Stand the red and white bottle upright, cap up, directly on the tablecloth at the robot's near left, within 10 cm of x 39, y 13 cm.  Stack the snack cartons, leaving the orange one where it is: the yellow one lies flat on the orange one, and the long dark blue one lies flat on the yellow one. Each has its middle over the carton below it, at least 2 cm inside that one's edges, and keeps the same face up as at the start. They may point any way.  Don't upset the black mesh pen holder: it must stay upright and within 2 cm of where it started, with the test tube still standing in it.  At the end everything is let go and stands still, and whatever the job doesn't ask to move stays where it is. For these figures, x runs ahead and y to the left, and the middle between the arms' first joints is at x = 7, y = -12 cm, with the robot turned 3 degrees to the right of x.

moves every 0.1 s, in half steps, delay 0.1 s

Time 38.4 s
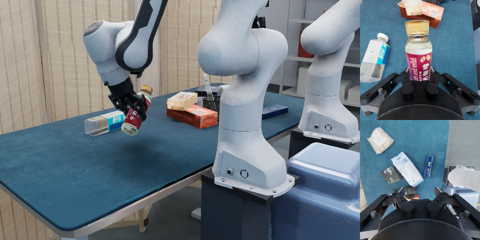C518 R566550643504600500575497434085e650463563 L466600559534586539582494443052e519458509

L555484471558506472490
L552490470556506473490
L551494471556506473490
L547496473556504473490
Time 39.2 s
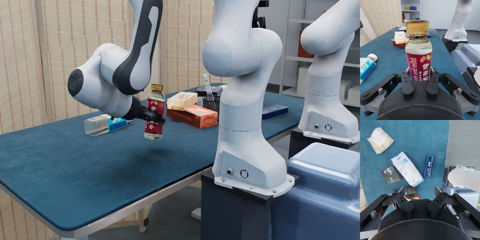C518 R566550643504600500575497434085e650463563 L482599547558546567577497436052e504465513

L507532497532500489490
L503528505525498492490
L497522512521498497490
L494516516517496498490
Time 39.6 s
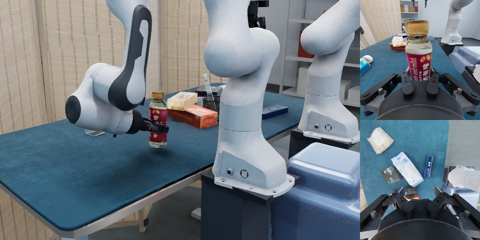C518 R566550643504600500575497434085e650463563 L484605545561537570576498435052e494472518

L493510517516496501490
L494506514514494502490
L494504514514494502490
L495504513514494502490
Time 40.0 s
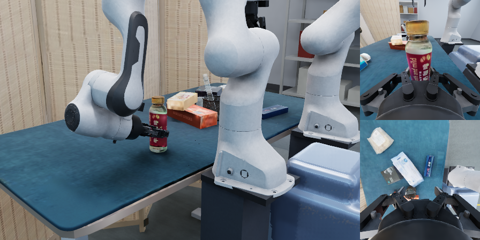C518 R566550643504600500575497434085e650463563 L484607545562536570575498434052e491476521

L495504513514494502490
L495506513512494503490
L495506513512494503490
L496506515511494504490
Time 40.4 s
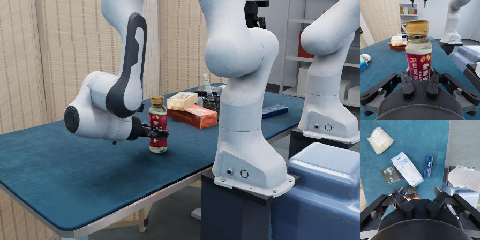C518 R566550643504600500575497434085e650463563 L484607545562535570575499434052e490476521

L496506515511494504490
L496506515511494504490
L496506511508494503490
L498506505505496502490
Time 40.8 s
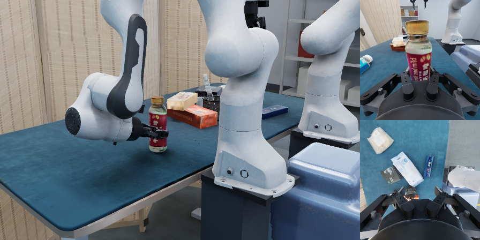C518 R566550643504600500575497434085e650463563 L484607546561533572576501435052e489477521

L497506504
L498506505
L497506504
L497506504
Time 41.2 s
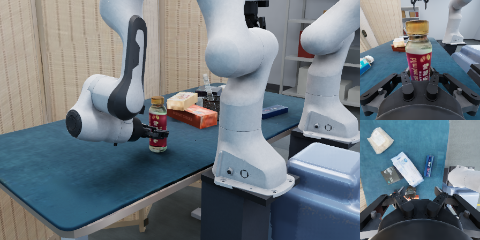C518 R566550643504600500575497434085e650463563 L484608546560533573577502436052e489477521

L497506504
R505508502498500501500 L498502501501500502533
R512518501497502504500 L498498501501500502533
R527542505495504507500 L497498499500500500533
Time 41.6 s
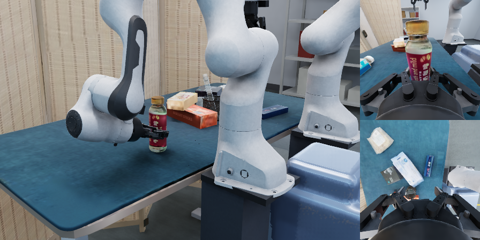C518 R566551642504600499575497433085e650463563 L483608547560532573577503436061e489477521

R538562510492504511500 L498498496500500500524
R547578515490504516500 L496496491500500500516
R552584515489504519500 L494492487500500500507
R548582512490504520500 L493490486
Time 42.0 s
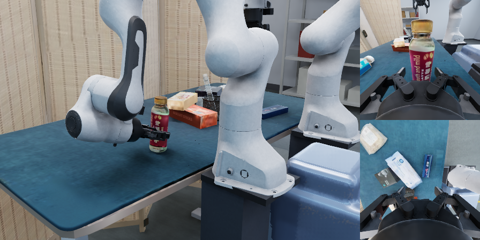C518 R573561644501600494572495431085e651463564 L483608547560533573577503436085e488478521

R547580511490506520500 L486486476
R545580510491506522500 L479480466
R544580512492506520500 L475476457
R544582512490506520500 L470470443
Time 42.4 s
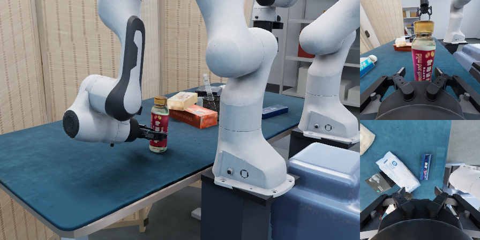C518 R581572645493599488570497429085e652463565 L480607545559533574577504437085e488478519

R545584514490506520500 L466466434
R544586517489506519500 L463466433
R546588518491506518500 L464466435
R547590519490506516500 L468468438497502495500
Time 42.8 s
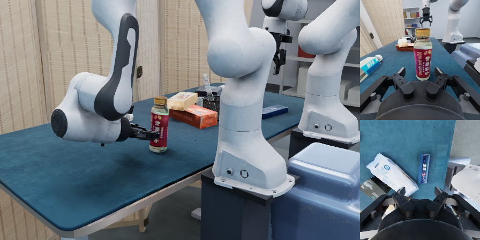C518 R588584646484597483568499427085e650461570 L474604537558533575578506437085e486478516

R550588520490506516500 L472470442497504495500
R545588520491504513500 L479474452495504494500
R540582518492504511500 L485478460495504494500
R532576516495502507500 L493480468495504494500
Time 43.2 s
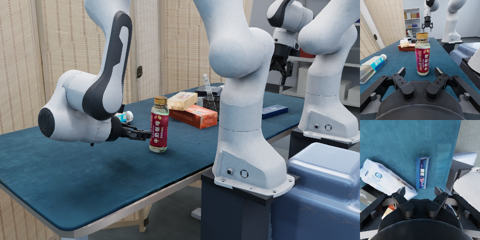C518 R594595647475594478566500425085e646458579 L469602532558533575578507437085e485478513

R522564514495502504500 L498482472495504494500
R515554513 L502484477497504493500
R511546514 L504486480497502493500
R508538516500498500500 L507486481495502494500
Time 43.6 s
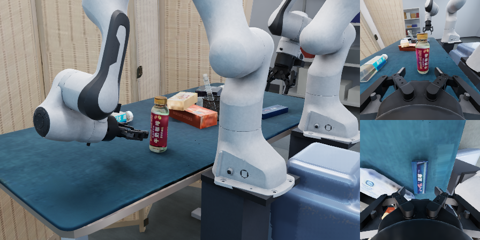C518 R597603646472593476564500424085e642457589 L468601530558533575577507437085e485478513

R507532519 L507486481495502494500
R507530519500500500500 L507486481495502494500
R507524519 L507486483495502494500
R506524517 L505486487496502495500
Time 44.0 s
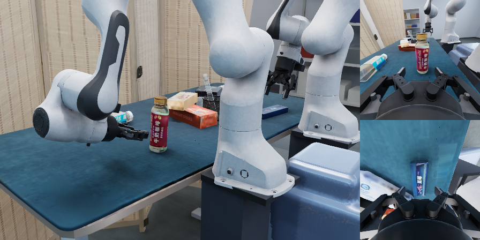C518 R597606646470592474564499423085e638456594 L468601529559533574577505437085e484478513

R505526515 L503488492
R502522514 L501492497
R505518515 L501494502
R505512515 L502494504
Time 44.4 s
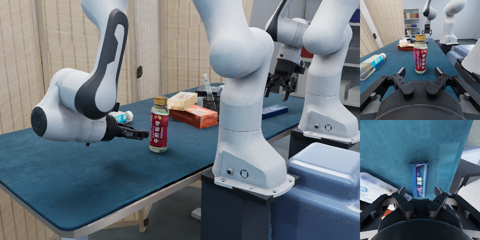C518 R597608646470592474564499423085e636456597 L468600528560533573577503436085e485478512

R506510517 L502496504
R504508518 L502498504
R504508518 L504500503
R504506513 L504500503
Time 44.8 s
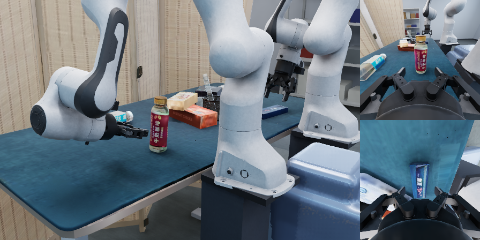C518 R597609647470592475564500423085e635456598 L468599528559533573577503436085e485478512

R504506509 L504502503
R502504504 L504502503
L504502503
hold
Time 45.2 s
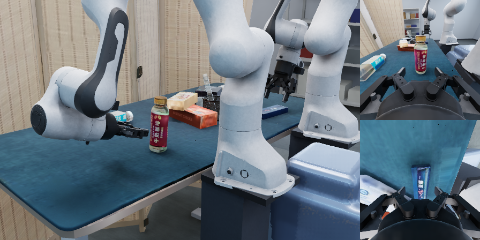C518 R598610648472593475565499424085e633456599 L468599528560533573577503436085e485478512

hold
hold
hold
hold
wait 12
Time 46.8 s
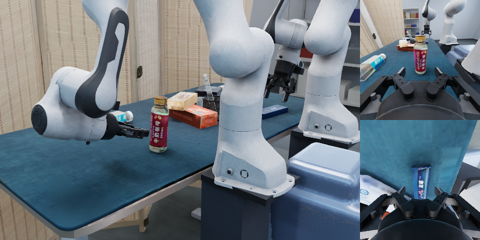C518 R597609648472593476565500424085e633456600 L469599528560533573577503436085e485478512

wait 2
R501512493
R499524489500504500500
R497534488
R497542490
R501546493501496493500
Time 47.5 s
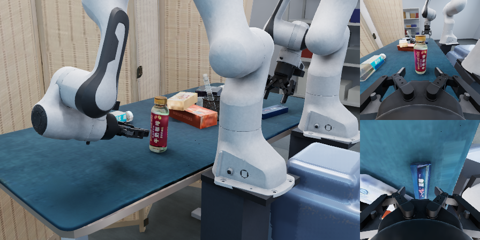C518 R595611646466591477561502421085e631456601 L469599528560533573577503436085e485478512

R508538498502494490500
R511534504502492490500
R508528512500494491500
R504526513501494493500
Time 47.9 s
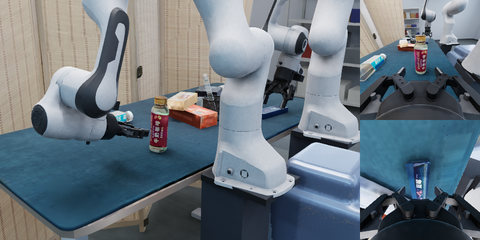C518 R595615644468592477562502421085e623457605 L468599528559533573577503436085e485478512

R501528511501494493500
R500524509499494494500
R499522507499494494500
R496520506497494495500
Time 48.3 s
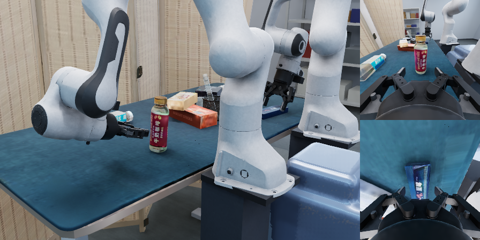C518 R595618644468592478562502421085e618457607 L468599528559533573577503436085e485478512

R496516506497494495500
R494514505497494495500
R494512505496494497500
R493510503496494497500
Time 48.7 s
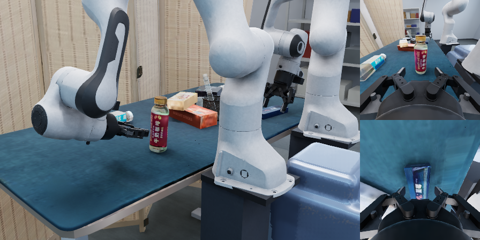C518 R596619645469593478562502421085e615458608 L468599528559533573577503436085e485478512

R493510503496494497500
R493508503496494497500
R493508503
R497506504
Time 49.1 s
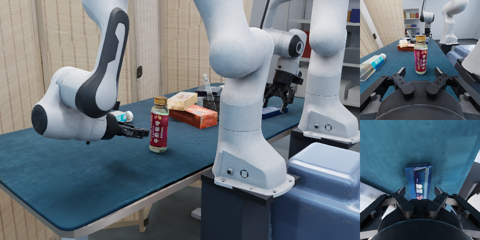C518 R595619645470593477563501422085e613458609 L468599528559533573577503436085e485478512

R499504503
hold
hold
hold
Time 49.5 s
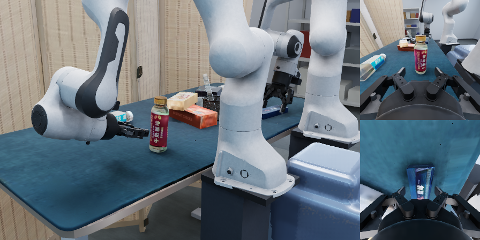C518 R595620645472593476564499423085e611459610 L468599528559533573577503436085e485478512

hold
hold
hold
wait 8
R503500496
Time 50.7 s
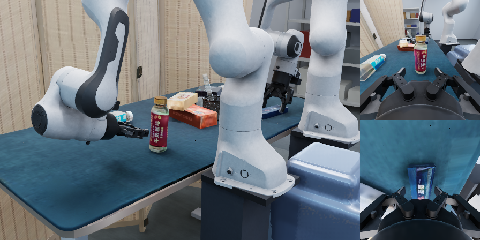C518 R594620645471593476564500423085e611459609 L468599528559533573577503436085e485478512

R503500496
hold
hold
hold
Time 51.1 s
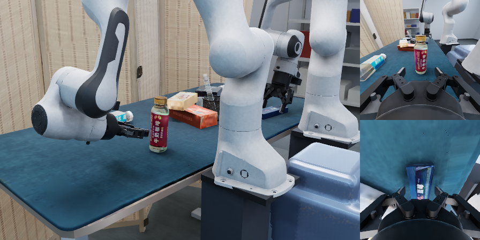C518 R594620645471593476564500423085e612459609 L468599528559533573577503436085e485478512

hold
R504500503502502499460
R504500503502500499460
R503500501502500499460
R501500502502500499460
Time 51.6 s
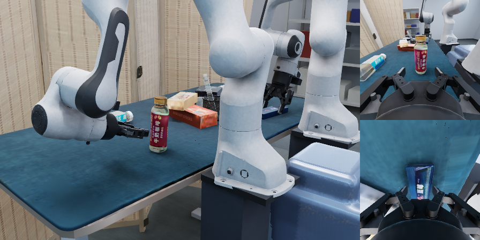C518 R594620645471593476564500423063e612459609 L468599528560533573577503436085e485478512

R503502501502500499460
R503502501502500499460
R504502503502500499460
R501502502500498500460
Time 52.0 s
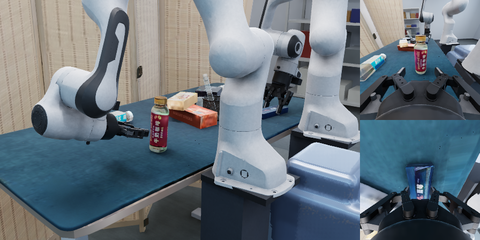C518 R594620645471593476563500422054e613459609 L468599528560533573577503436085e485478512

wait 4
R501492502
R501484502
R501458502
R500434500
R493412499499506503490
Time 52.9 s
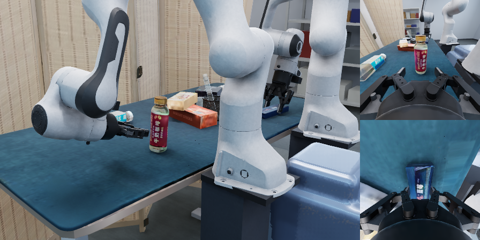C518 R597617646475593474567497426054e619458606 L468599528560533573577503436085e485478512

R485398496502510508490
R480410492503510510490
R482426486502508508490
R488454484498506505490
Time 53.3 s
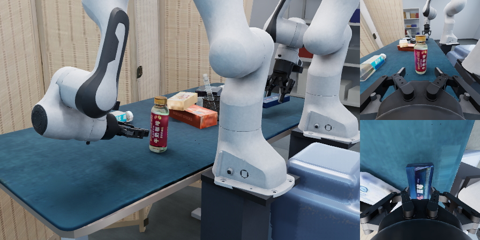C518 R596605647471593477565502424054e637456595 L468599528560533573577503436085e485478512

R493476481
R498490483494502496490
R503496483493502495490
R504498485493502495490
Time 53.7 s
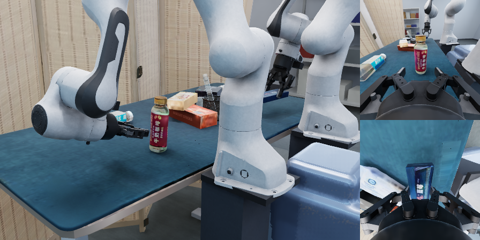C518 R594603646469593478564503423054e643457589 L468599528560533573577503436085e485478512

R504498489494502496490
R502496495
R501496497
hold
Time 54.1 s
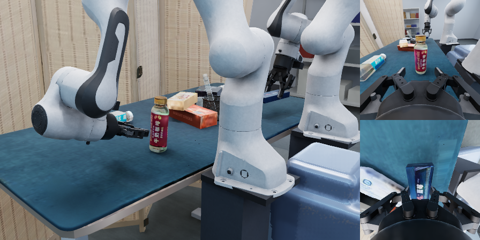C518 R595603645471593476564500423054e643457588 L468599528560533573577503436085e485478512

hold
hold
hold
hold
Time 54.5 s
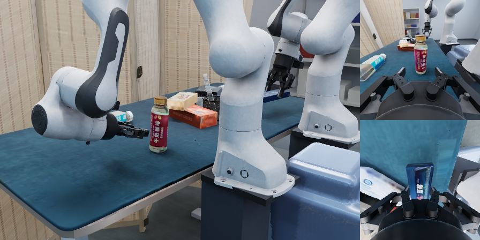C518 R595602645471592476564500423054e644457587 L468599528560533573577503436085e485478512

hold
R494490501
R488478499500498500490
R474448497502494499490
R462420499502492499490
R445386500503490501490
R433362499502488504490
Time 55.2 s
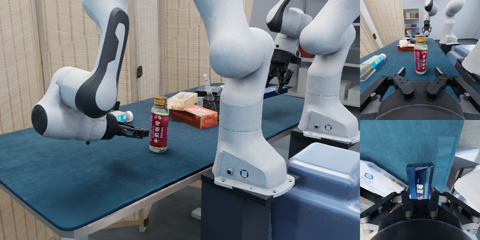C518 R590594644474593474567498426054e647459580 L468599528560533573577503436085e485478512

R428350497503486505490
R427346495504486505490
R423350493504486503490
R417356489501484502490
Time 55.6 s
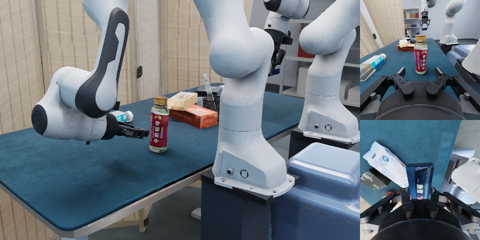C518 R581572643475593474572499430054e655463569 L468599528560533573577503436085e485478512

R399378484499482503490
R380400482497482504490
R373436481495484504490
R373466481493486503490
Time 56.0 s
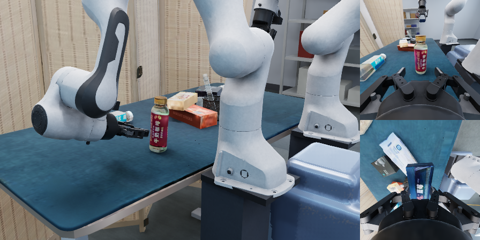C518 R568555642477594475577502436054e657464569 L468599528560533573577503436085e485478512

R377488484492486502490
R403500491491490500490
R401504497494492501490
R393506498495492503490
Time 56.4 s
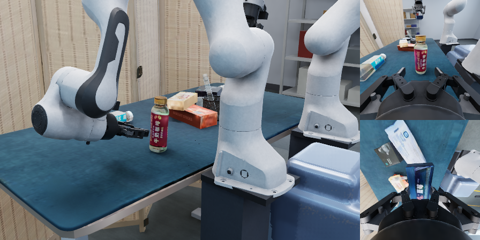C518 R557553638480594471581499441054e652461576 L468599528560533573577503436085e485478512

R378504496495492504490
R392506497495492504490
R387506497497492504490
R383508496497492504490
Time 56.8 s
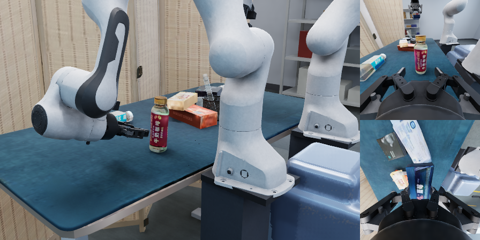C518 R546553637481594470583499445054e644458582 L468599528560533573577503436085e485478512

R371506495498492505490
R387508497496494506490
R386514497496494506490
R383520496497492504490
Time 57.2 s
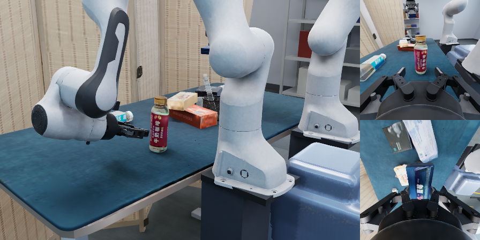C518 R533553635482593469586499448054e635456587 L468599528560533573577503436085e485478512

R375522494498492505490
R372538493498490505490
R377556493498488505490
R386564495497488504490
